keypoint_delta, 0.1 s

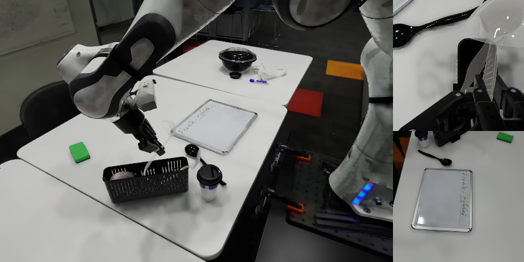R -110 474 561, 51 85 9, 19 -2 -98, 15. Camera 655, 0 59 81, 100 0 0

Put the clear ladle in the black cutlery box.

R494519500497502486492503516
